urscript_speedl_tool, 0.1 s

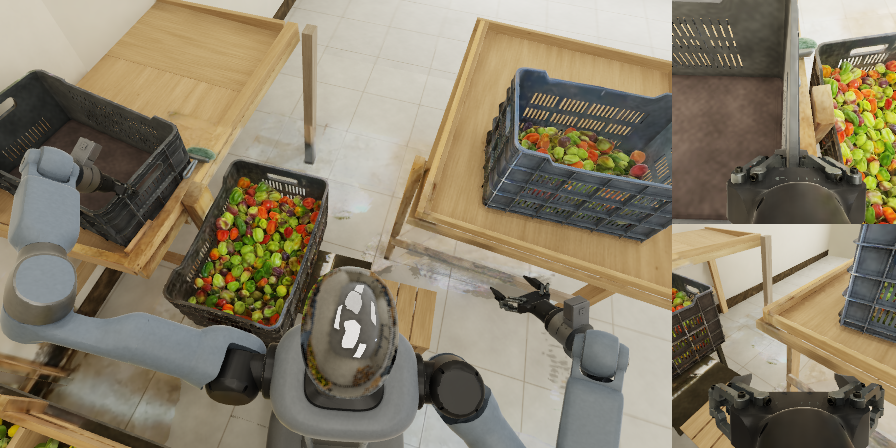R 488 985 389, -27 58 77, 95 1 32, 103. L -580 928 642, 12 90 41, 92 6 -40, 11. Camera 1999, 1 87 50, 100 -1 0

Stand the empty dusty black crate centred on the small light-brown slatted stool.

speedl(in_tool([0.000, 0.000, 0.000, 0.00, 0.00, 0.00]), a=5) # right
rq_move(7) # right
speedl(in_tool([0.000, 0.000, 0.000, 0.00, 0.00, 0.00]), a=5) # left
rq_move(255) # left
